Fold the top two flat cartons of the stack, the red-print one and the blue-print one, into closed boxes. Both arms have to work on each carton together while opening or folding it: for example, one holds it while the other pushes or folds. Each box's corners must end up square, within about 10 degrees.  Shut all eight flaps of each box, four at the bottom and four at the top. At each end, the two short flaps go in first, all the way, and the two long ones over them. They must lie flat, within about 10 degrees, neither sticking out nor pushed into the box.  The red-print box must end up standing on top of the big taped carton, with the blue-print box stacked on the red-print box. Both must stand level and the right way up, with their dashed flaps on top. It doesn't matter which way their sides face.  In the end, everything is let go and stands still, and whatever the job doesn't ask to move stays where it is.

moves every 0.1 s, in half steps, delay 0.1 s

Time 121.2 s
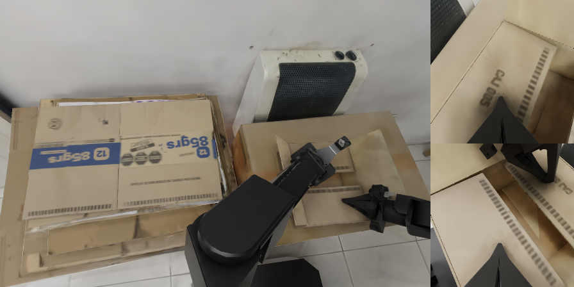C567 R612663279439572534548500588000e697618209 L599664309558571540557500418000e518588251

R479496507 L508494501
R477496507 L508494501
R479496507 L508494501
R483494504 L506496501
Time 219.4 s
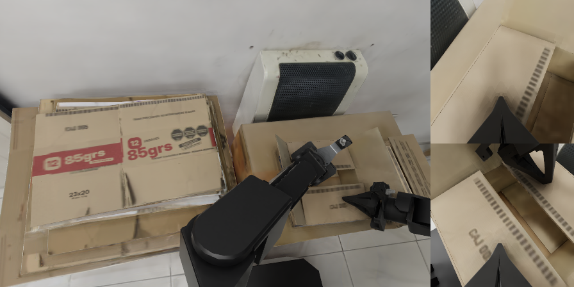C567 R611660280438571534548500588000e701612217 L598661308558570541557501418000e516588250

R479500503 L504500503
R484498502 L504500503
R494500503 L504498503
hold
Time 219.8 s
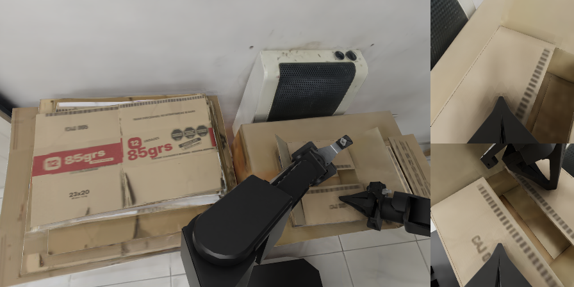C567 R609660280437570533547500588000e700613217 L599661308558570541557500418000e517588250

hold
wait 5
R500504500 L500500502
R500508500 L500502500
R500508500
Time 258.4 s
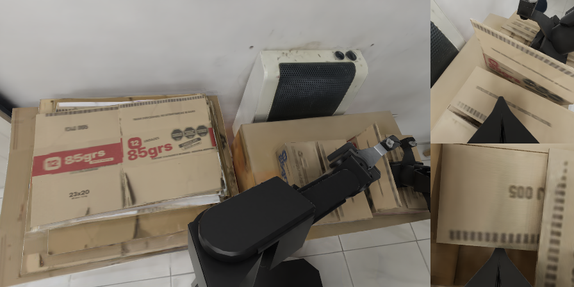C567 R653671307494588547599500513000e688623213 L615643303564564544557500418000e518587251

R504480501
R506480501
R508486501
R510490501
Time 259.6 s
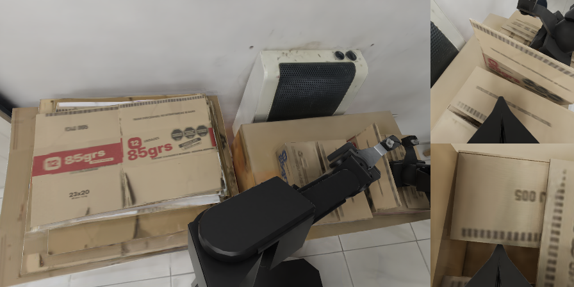C567 R652668306492588547599501514000e688623213 L615643303564564544557500418000e518587251

R508502499
R504502499
R502502498
hold
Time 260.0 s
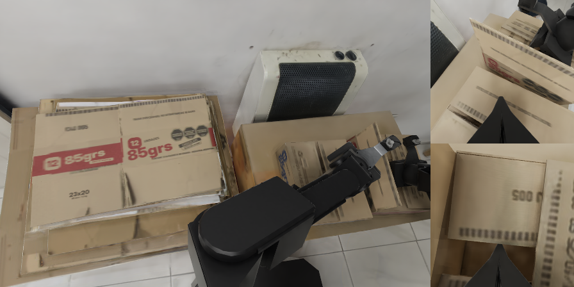C567 R652667307493588547599500514000e689622213 L615643303564564544557500418000e518587251

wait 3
R504502486
R505502475
R511470475503486492500
R519442478508472487500
R517446496510480489500
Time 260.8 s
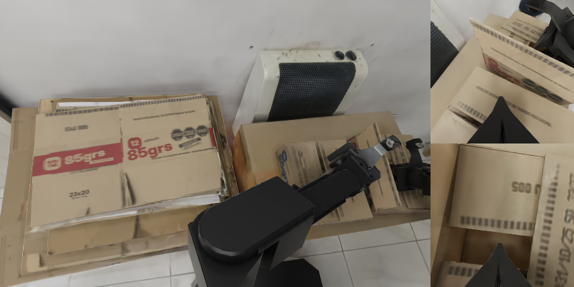C567 R654664304493588548598498519000e691621211 L615643303564564544557500418000e518587251

R504476497504492497500
R485506492
R485508492
R485508492
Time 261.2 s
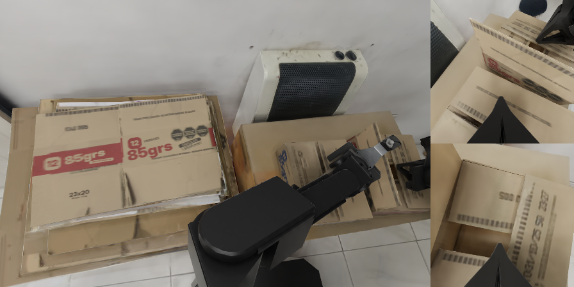C567 R658658304494586551597493524000e697618210 L615643303564564544557500418000e518587251

R485508492
R485508492
R485508494
R488504496
R494502499
hold
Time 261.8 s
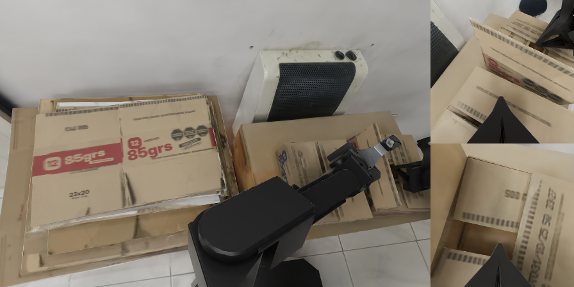C567 R656659303493586550597494525000e696618210 L615643303564564544557500418000e518587251

R499496504505486495540
R497492506508472487540
R509490509511468481540
R528482518513468478540
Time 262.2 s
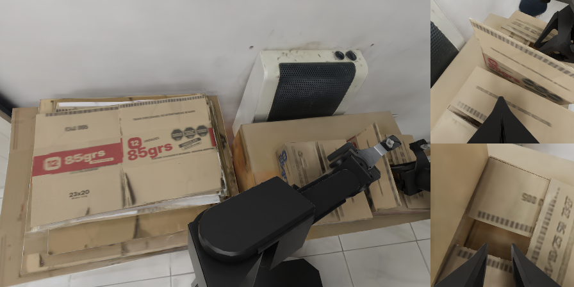C567 R651660302487585551592491538035e698617211 L615643303564564544557500418000e518587251

R533476525515468478540
R527474528515468480540
R529480526515470478527
R529482526513470478514
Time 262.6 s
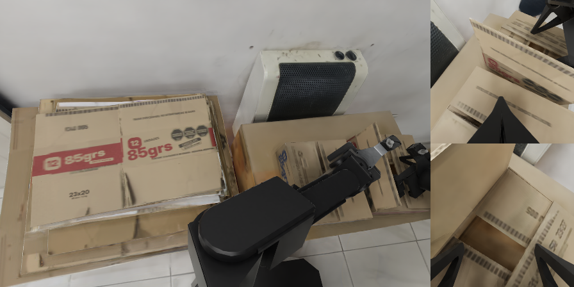C567 R651657304482582554578478559090e704611213 L615643303564564544557500418000e518587251

R529482524513470480500
R530480528515470478500
R533482525513470478500
R531482524513470480500
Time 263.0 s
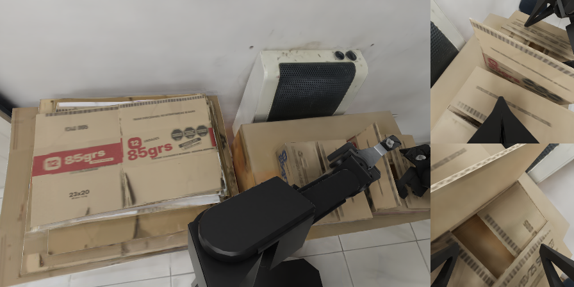C567 R650656305477580556558465574098e708605217 L615643303564564544557500418000e518587251

R533480527515470478500
R533480527515472478500
R531480526513470480500
R529480526513470480500
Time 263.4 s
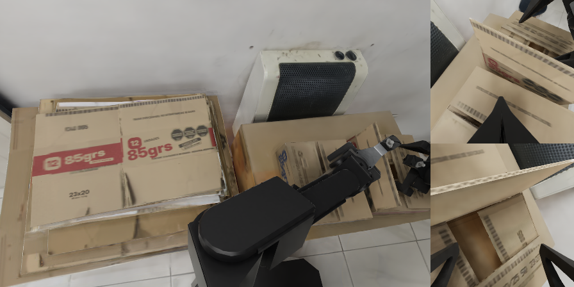C567 R650654307471577556534454582098e711599221 L615643303564564544557500418000e518587251

R534478529515472478500
R533480527515472480500
R529482524515470480500
R531480526515470480500
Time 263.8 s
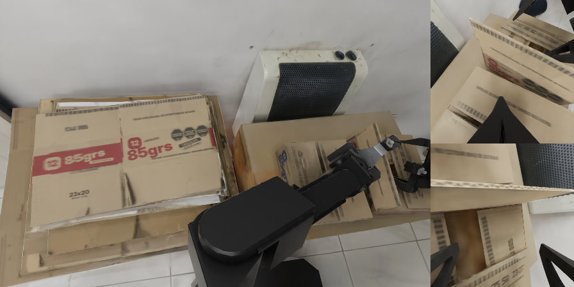C567 R649652309465576555508444582098e712594225 L615643303564564544557500418000e518587251

R532500529508486485500
R534518533505500491500
R529530528503504494500
R515526522
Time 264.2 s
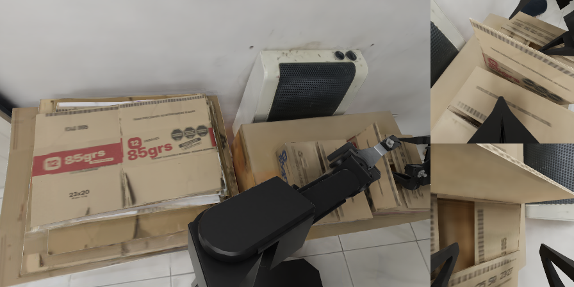C567 R652654311464576554495440580098e713591228 L615643303564564544557500418000e518587251

R503516525
R505508525
R508504527
R510502528
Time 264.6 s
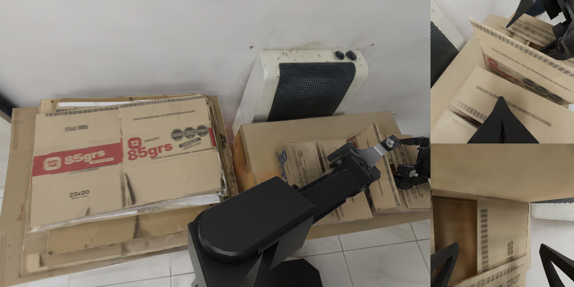C567 R652659313464576554495441581098e710593230 L615643303564564544557500418000e518587251

R508502527
R506504527
R507500525
R509496521
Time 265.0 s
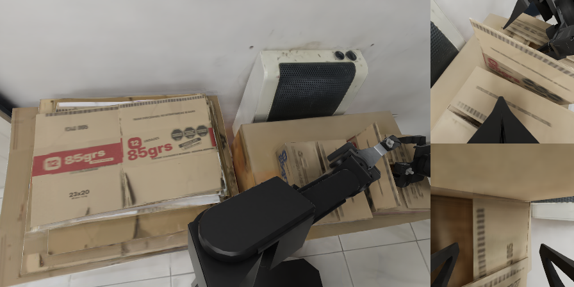C567 R652661315464576554496441580098e709594231 L615643303564564544557500418000e518587251

R510492517
R510492517
R510492517
R510490517
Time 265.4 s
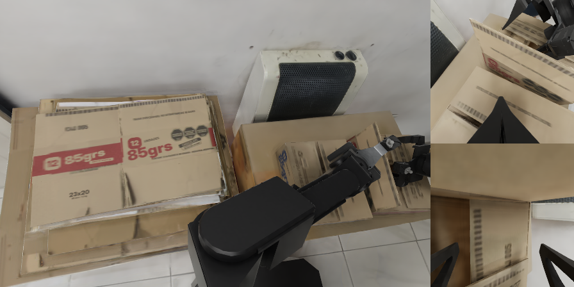C567 R652661315464576554496441580098e709594232 L615643303564564544557500418000e518587251

R508492513
R503496506
R504498503
hold
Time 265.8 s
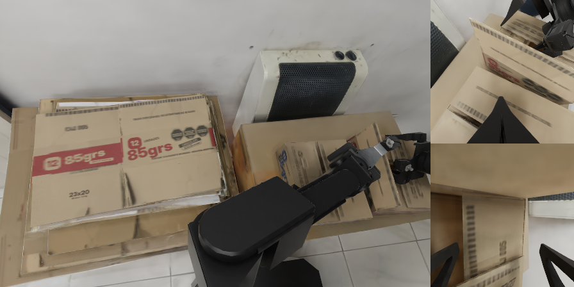C567 R653660317466576555496440580098e708593232 L615643303564564544557500418000e518587251

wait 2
R499498508
R500498514
R498500516
R495500507
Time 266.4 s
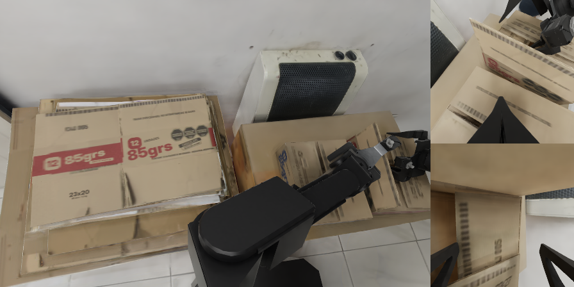C567 R653659319466575556496439579098e708593233 L615643303564564544557500418000e518587251

R494500499
R496496497
R494492497
R496492497
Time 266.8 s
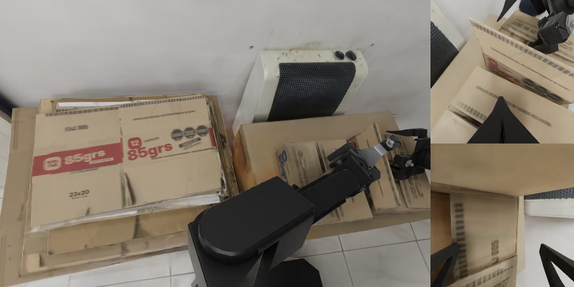C567 R653659320466576556496439579098e707593234 L615643303564564544557500418000e518587251

R496494497
R496494497
R496494497
R496494497
R498496498
hold
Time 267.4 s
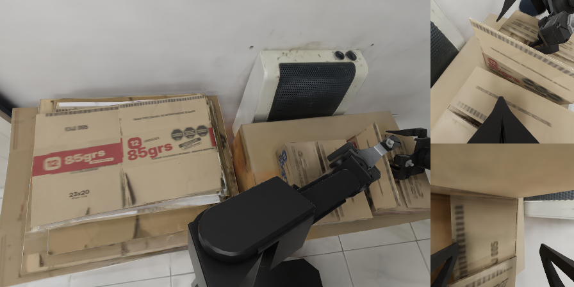C567 R652659320466575556495439579098e707593234 L615643303564564544557500418000e518587251

hold
hold
R504502486
R505504475
R507516475
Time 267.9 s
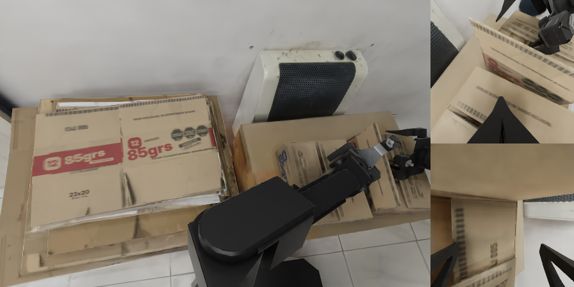C567 R651658319465575556495439579098e708593234 L615643303564564544557500418000e518587251

R517530482
R517532492
R515536496
R512532500
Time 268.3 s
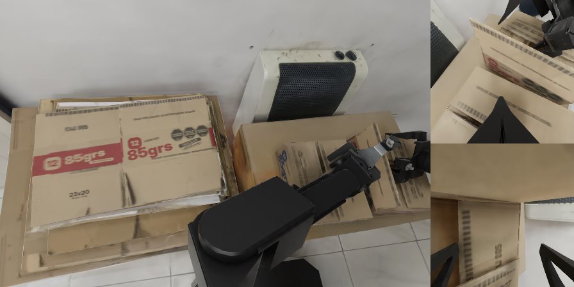C567 R652659318464574557496438579098e708593232 L615643303564564544557500418000e518587251

R504528501
R497522506
R497522510
R495520507
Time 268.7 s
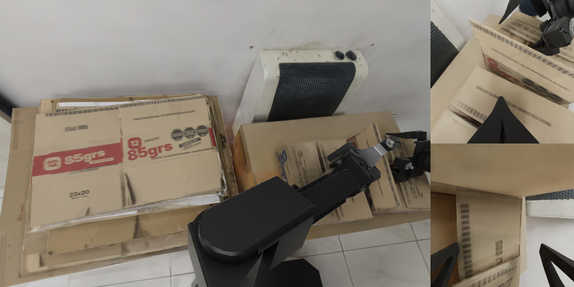C567 R653660319465575556496439579098e708593233 L615643303564564544557500418000e518587251

R496518503
R496512497
R496508497
R494502497
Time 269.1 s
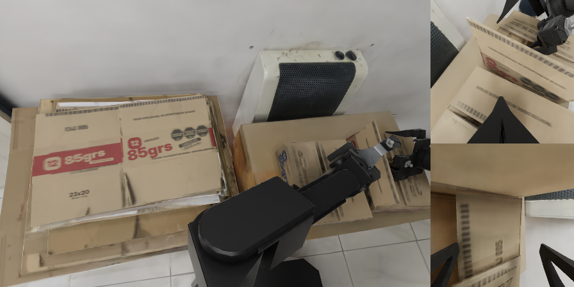C567 R653660320465575556496439579098e707593234 L615643303564564544557500418000e518587251

R496496497
R496492497
R498488500
R498492502
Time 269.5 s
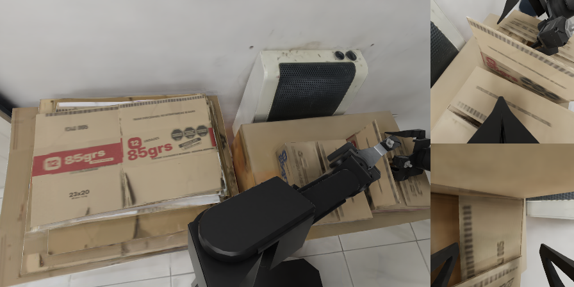C567 R652660319465576555495440580098e707593234 L615643303564564544557500418000e518587251

R502494502
R506496503
R504496503
R506496503
R506496503
R506496503
R506496503
R504496503
R504498503
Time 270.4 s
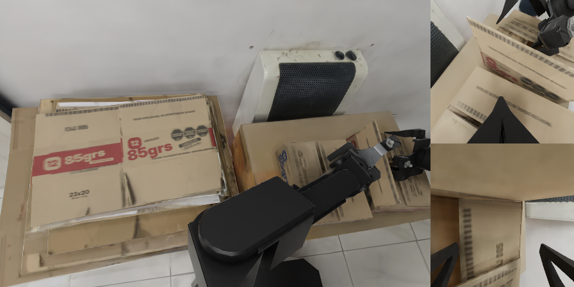C567 R652659319465576555495440580098e707593234 L615643303564564544557500418000e518587251

R504498501
hold
hold
hold
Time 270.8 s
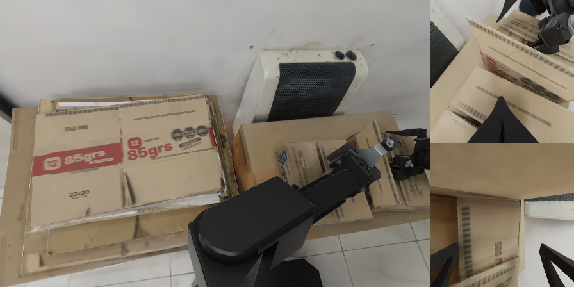C567 R652659319465576556495439579098e707593234 L615643303564564544557500418000e518587251

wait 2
R507512495493504495500
R513520490487510490500
R506520501493506493500
R495518509
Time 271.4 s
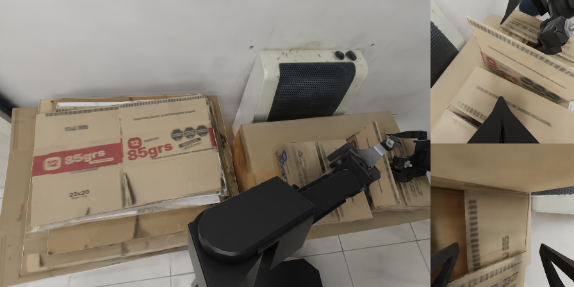C567 R655661318471580553496444582098e707593234 L615643303564564544557500418000e518587251

R495524509
R491530507
R490528503
R492530503
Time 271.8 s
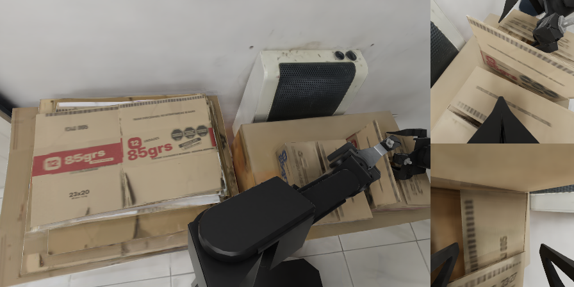C567 R655661320470579553496443582098e707593235 L615643303564564544557500418000e518587251

R491532505
R491534507
R493534505
R494534501
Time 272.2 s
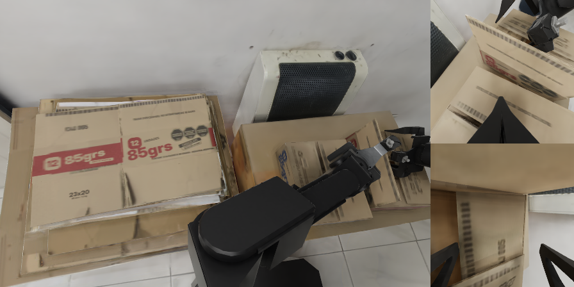C567 R654661322470579554496443582098e705593236 L615643303564564544557500418000e518587251

R495534495
R495534493
R493532493
R493532493
R493532493
R493532493
R493532491
R493532491
R493532491
R493532491
R493532491
R493532491
R495526493
R495520493
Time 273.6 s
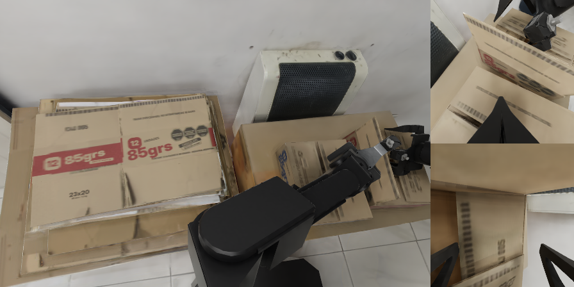C567 R654661323470579554497442582098e705593237 L615643303564564544557500418000e518587251

R497514496
R498508498
R498502498
R500496500
R493488495
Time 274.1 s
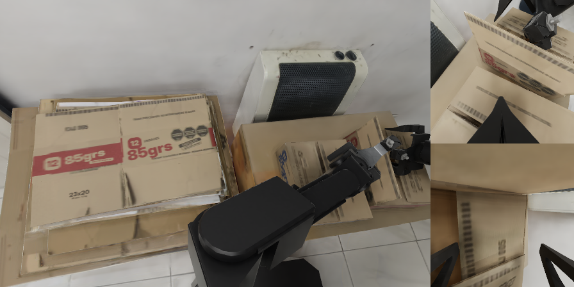C567 R655661323471580553496444583098e705593237 L615643303564564544557500418000e518587251

R489482490
R491484493
R499496496
R503506494
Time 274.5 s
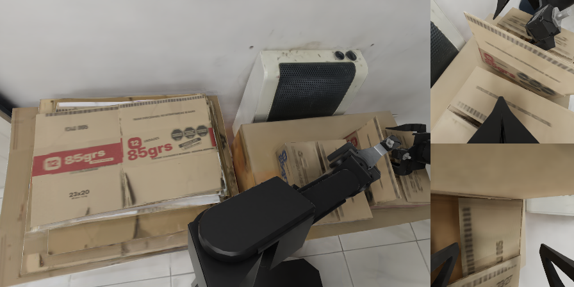C567 R653658322471580553496444582098e705592237 L615643303564564544557500418000e518587251

R503506494
R503506494
R503506496
R503506496
R503506496
R501506496
R503504496
R501504496
R501504496
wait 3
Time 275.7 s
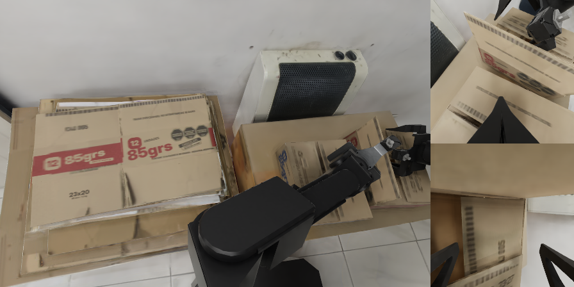C567 R653659322471580553496444583098e706593237 L615643303564564544557500418000e519587252

hold
L517484490500500502500
L537466479497500504500
L557448467498504502500
L574434464500508498500
L586448463500508498500
